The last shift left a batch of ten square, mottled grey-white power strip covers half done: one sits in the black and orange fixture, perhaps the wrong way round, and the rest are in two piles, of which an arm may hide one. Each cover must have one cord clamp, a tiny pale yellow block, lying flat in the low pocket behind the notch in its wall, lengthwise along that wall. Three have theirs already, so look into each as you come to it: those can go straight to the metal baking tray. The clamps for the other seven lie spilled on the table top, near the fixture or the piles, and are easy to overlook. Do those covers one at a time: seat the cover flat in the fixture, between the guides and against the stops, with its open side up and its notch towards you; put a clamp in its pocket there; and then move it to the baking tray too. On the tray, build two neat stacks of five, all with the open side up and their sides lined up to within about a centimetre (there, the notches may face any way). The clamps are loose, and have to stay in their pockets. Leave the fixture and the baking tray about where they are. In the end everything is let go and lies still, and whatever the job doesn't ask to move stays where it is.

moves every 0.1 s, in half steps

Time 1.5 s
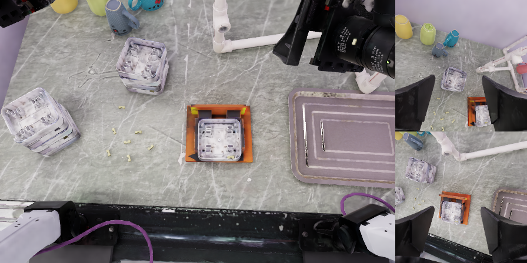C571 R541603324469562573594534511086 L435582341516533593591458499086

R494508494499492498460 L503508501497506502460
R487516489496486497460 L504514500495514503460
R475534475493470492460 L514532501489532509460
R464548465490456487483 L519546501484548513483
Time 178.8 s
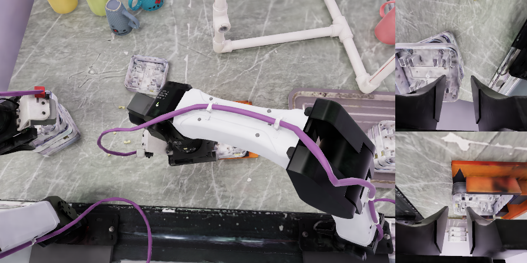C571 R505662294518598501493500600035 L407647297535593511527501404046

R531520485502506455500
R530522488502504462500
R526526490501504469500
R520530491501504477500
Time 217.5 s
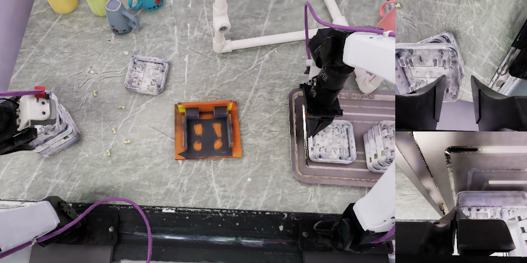C571 R567670308497597478600501493002 L407647297535593511527501404046

hold
hold
hold
R500500500500500500529
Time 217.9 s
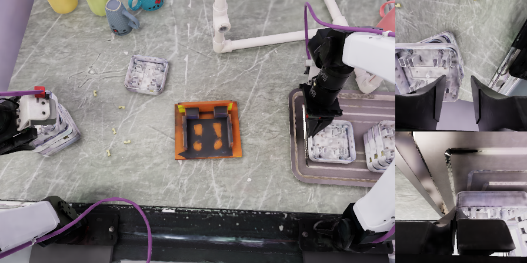C571 R567671308497597478600501493004 L407647297535593511527501404046

R500498500500500500529
R499494498500500500524
R500490500
R500476500
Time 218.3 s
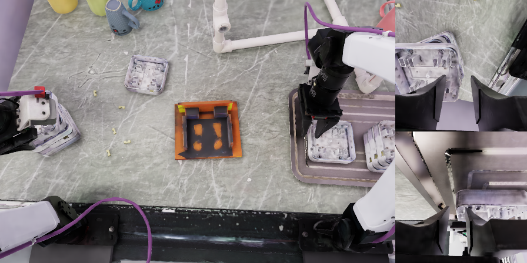C571 R567671308497597477600501493030 L407647297535593511527501404046

R500464500
R496444500
R492428507504500500500
R474418515516498500500
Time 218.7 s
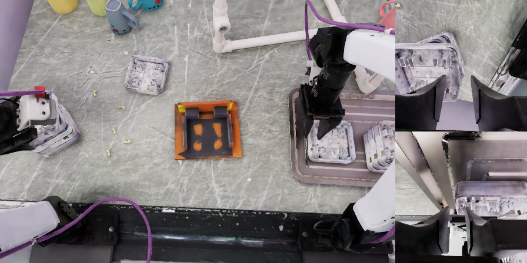C571 R567667307498597474600500493030 L407647297535593511527501404046

R457416517523498501500
R422428516534496499500
R397442521540498498500
R375456526548500501500
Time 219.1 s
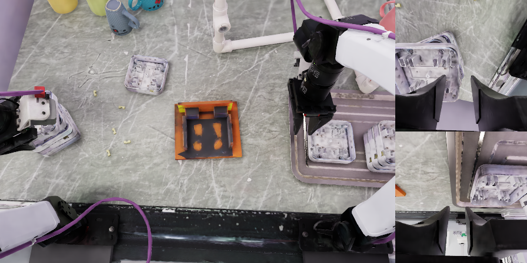C571 R556659306500599485600500499030 L407647297535593511527501404046

R363468533556502501500
R358476540561506503500
R357478543564508503500
R362482545563510506500
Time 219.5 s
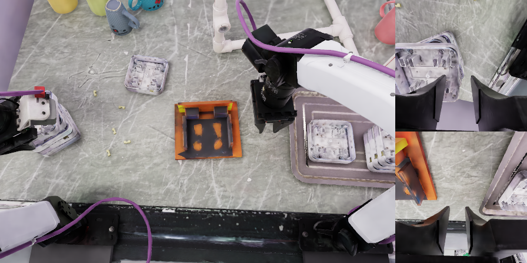C571 R535658307501600508600498506030 L407647297535593511527501404046

R370482545562510509500
R391484547556512510500
R410488548549512509500
R438492546536512507500
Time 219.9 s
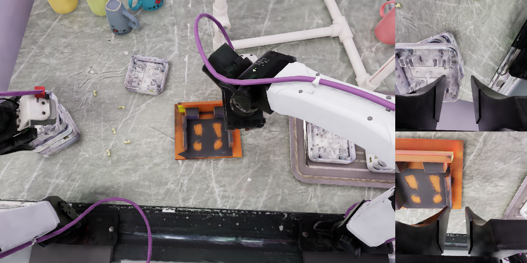C571 R520658309499596528600499507030 L407647297535593511527501404046

R461498540526512506500
R474496535519510505500
R478490531516508507500
R480488525513506507500
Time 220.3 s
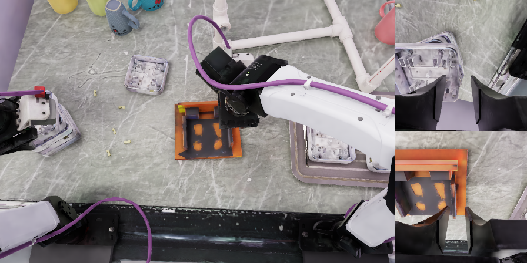C571 R518659311500595533600499504030 L407647297535593511527501404046

R480490522513504507500
R482490521512504505500
R482490521512504505500
R485490518509504504500
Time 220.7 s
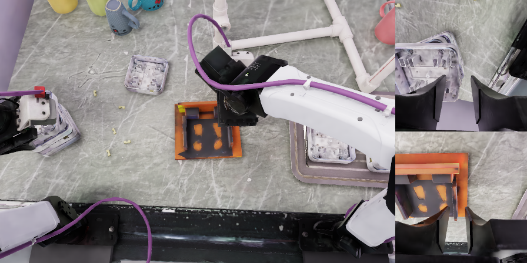C571 R517659312500594535600499503030 L407647297535593511527501404046

R486490512507502505500
R490490510505502504500
R492490507
R494492506
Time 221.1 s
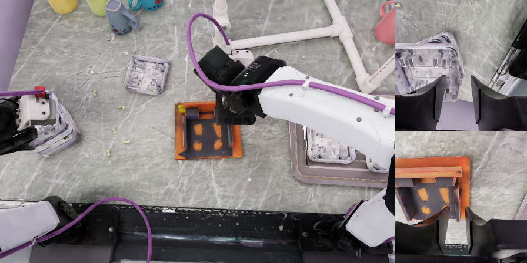C571 R516658313499593537600501501030 L407647297535593511527501404046

R497494502
R498496501
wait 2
R500502500
R500508500
R502518503
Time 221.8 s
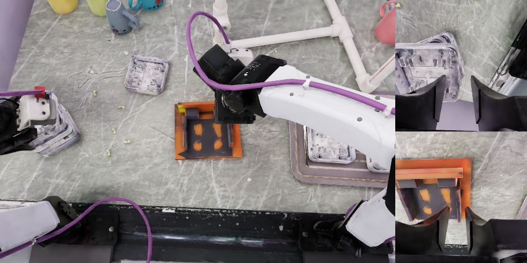C571 R516658314498593538600501501030 L407647297535593511527501404046

R505528504
R506542503499498498500
R512554500
R518560495494496494500
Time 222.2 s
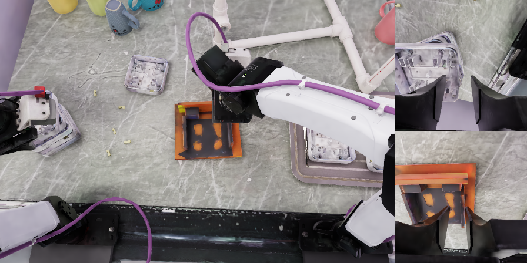C571 R514660316496592540600504501030 L407647297535593511527501404046

R521558493494496494500
R518546492494496494500
R518538492495496496500
R517532490495496496500
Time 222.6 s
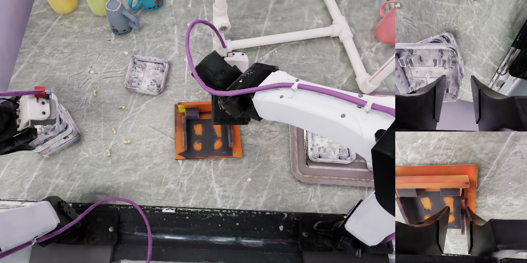C571 R514664316496592540600504502030 L407647297535593511527501404046

R521530488494496494500
R522528486493496492500
R522526486493496492500
R523526487493496492500
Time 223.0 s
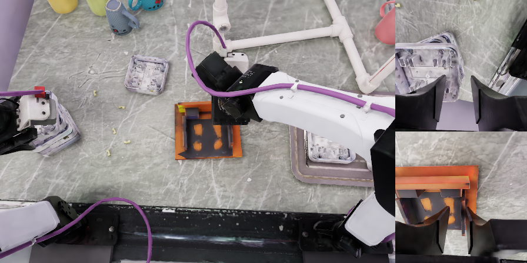C571 R514664316495591540600504502030 L407647297535593511527501404046

R523526487493498492500
R521522488494498494500
R514516492495498496500
R507506496
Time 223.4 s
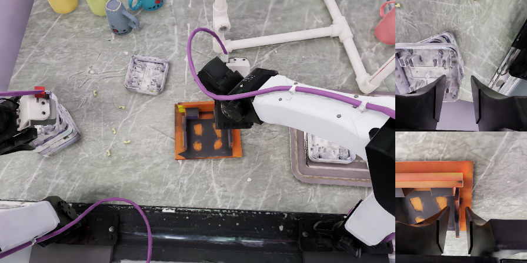C571 R516667314498593538600501503030 L407647297535593511527501404046

hold
hold
hold
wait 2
R497500499498500501470
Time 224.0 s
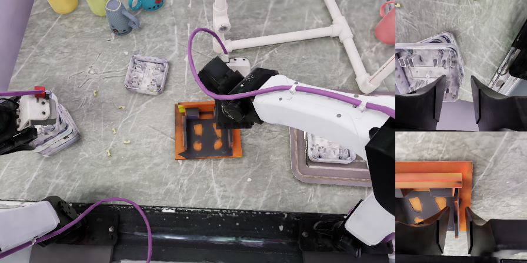C571 R516667314498593538600500504025 L407647297535593511527501404046

R497500499499500503470
R497500499500500500482
R500500500500500500494
R500498500500502500494
R503496501500502500494
R505494497
R509492495
R516492489500504500494
R523490485
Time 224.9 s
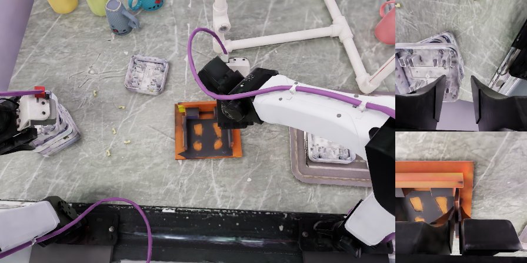C571 R516667314497592538600501504007 L407647297535593511527501404046

R530492481500506500494
R537492477499508498494
R542496472496508497494
R544498468494508494494
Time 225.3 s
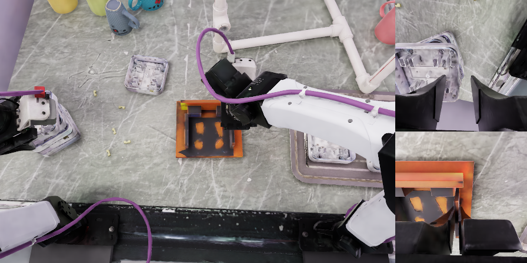C571 R518666314495591540600505501007 L407647297535593511527501404046

R544502468493506492494
R540504469492504490494
R535502472493502492494
R535506472492502490494
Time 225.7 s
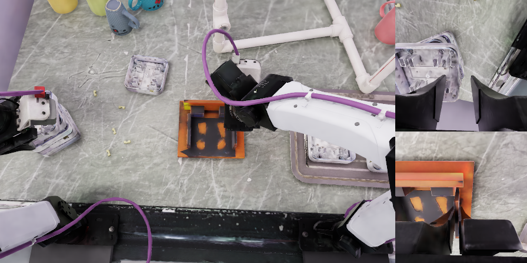C571 R519667314495591541600506499008 L407647297535593511527501404046

R533506473492502490494
R533506473491502489494
R532506471491502489494
R532506471491502489494
R533506473491502489494
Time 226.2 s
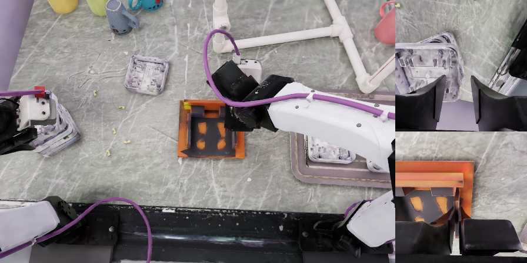C571 R519667313495591541600506499008 L407647297535593511527501404046

R531506474491500489494
R527504478492500490494
R520502482495500491494
R516502487494502494494
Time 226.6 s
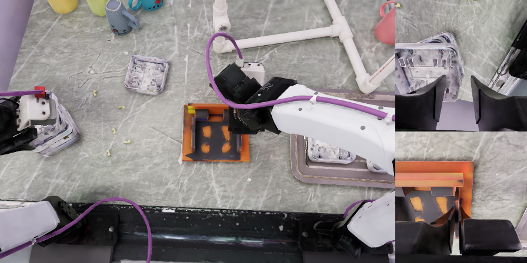C571 R522667311497592540600503499007 L407647297535593511527501404046

R510500492
R507500496
R504500495
R503500494
